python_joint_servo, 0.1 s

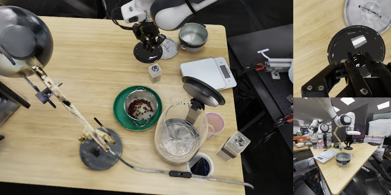R joints -6 35 -22 -99 17 131 -81, 605 -278 79, 0 0 -100, -69 73 -1, 29. Camera 777 280 772, -13 -44 -89, -96 29 0
arm.servo_j([-0.097, 0.613, -0.382, -1.734, 0.300, 2.278, -1.409])
arm.gripper.move(0.029)

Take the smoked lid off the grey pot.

arm.servo_j([-0.123, 0.721, -0.355, -1.585, 0.300, 2.234, -1.432])
arm.gripper.move(0.000)
